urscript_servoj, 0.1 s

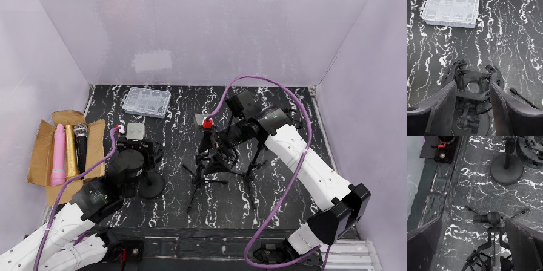R joints 34 94 97 -63 -58 -46, 218 2 280, -26 84 -47, 96 21 -16, 77. L joints -44 50 49 -23 -41 -13, 270 189 259, 95 -1 -30, -2 -100 -4, 42. Camera -82 4 899, 53 0 -85, 1 -100 1
servoj([0.5923, 1.6350, 1.6960, -1.1058, -1.0154, -0.7960]) # right
rq_move(27) # right
servoj([-0.7717, 0.8719, 0.8602, -0.4006, -0.7144, -0.2341]) # left
rq_move(131) # left

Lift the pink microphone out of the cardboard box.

servoj([0.5857, 1.4340, 1.5216, -0.7543, -0.9615, -0.5765]) # right
rq_move(25) # right
servoj([-0.5145, 0.8905, 0.9832, -0.6230, -0.4475, -0.2115]) # left
rq_move(130) # left
